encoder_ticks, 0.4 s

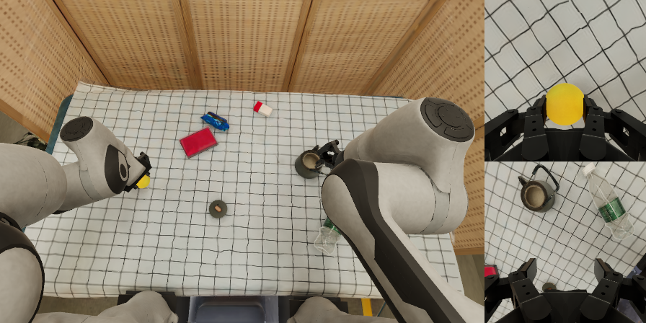R joints 10 -41 -9 -159 2 123 21, 344 -220 275, 8 13 -99, -90 -42 -12, 72. L joints -4 4 13 -155 -11 157 100, 398 313 64, -1 -6 -100, -81 58 -3, 39. Camera 140 -12 874, 38 0 -93, 3 -100 1
2157,1587,1950,243,2071,3451,2288,72,2001,2092,2196,288,1925,3834,3182,39

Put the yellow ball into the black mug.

2217,1614,1889,226,2101,3515,2143,72,1969,2051,2150,310,1723,3696,3194,0
